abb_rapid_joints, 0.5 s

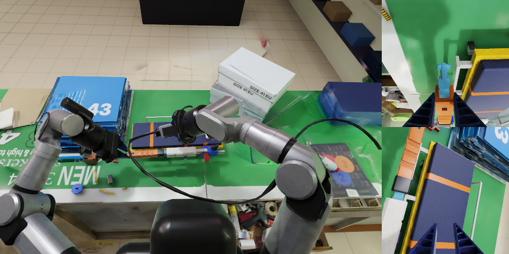R joints 32 -168 -58 -85 28 -41 15, 489 28 222, 32 54 -78, 81 27 52, 22. L joints -71 71 -32 -79 110 95 -35, 435 203 135, 6 -48 -88, 100 7 3, 23. Camera -5 -1 922, 59 -6 -81, -4 -100 4
T_ROB_R: MoveAbsJ [32.3,-167.9,-58.0,-85.2,28.0,-41.2,14.7], vmax, fine, tool0;
T_ROB_R: g_MoveTo 22.2;
T_ROB_L: MoveAbsJ [-71.1,71.1,-31.9,-79.4,109.9,94.7,-34.8], vmax, fine, tool0;
T_ROB_L: g_MoveTo 22.9;

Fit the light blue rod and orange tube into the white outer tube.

T_ROB_R: g_MoveTo 21.4;
T_ROB_L: MoveAbsJ [-73.8,72.2,-37.1,-80.1,112.3,91.7,-34.9], vmax, fine, tool0;
T_ROB_L: g_MoveTo 0.0;
